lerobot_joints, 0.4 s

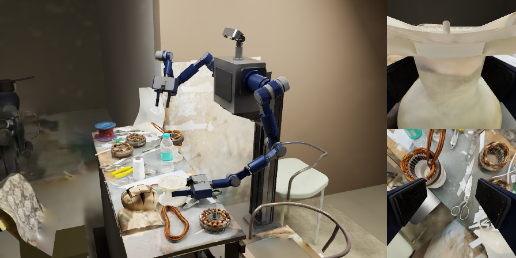R joints -46 66 83 -125 63 133 4, 381 -254 304, 26 27 -93, 71 -70 0, 64. L joints -67 -97 93 -86 24 -26 -14, 490 335 55, 98 -18 -5, -18 -98 0, 74. Camera 896 1742 897, -32 -88 -34, -94 34 0
{"right_j1.pos": -46.3, "right_j2.pos": 65.7, "right_j3.pos": 82.7, "right_j4.pos": -125.2, "right_j5.pos": 63.0, "right_j6.pos": 133.3, "right_j7.pos": 4.2, "right_grip.pos": 75, "left_j1.pos": -66.5, "left_j2.pos": -97.4, "left_j3.pos": 93.2, "left_j4.pos": -85.6, "left_j5.pos": 23.9, "left_j6.pos": -25.5, "left_j7.pos": -13.5, "left_grip.pos": 86}

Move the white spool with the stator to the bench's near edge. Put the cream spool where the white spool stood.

{"right_j1.pos": -46.2, "right_j2.pos": 65.7, "right_j3.pos": 82.7, "right_j4.pos": -125.2, "right_j5.pos": 63.0, "right_j6.pos": 133.3, "right_j7.pos": 4.2, "right_grip.pos": 75, "left_j1.pos": -66.6, "left_j2.pos": -97.4, "left_j3.pos": 93.2, "left_j4.pos": -85.3, "left_j5.pos": 23.7, "left_j6.pos": -25.6, "left_j7.pos": -13.2, "left_grip.pos": 100}
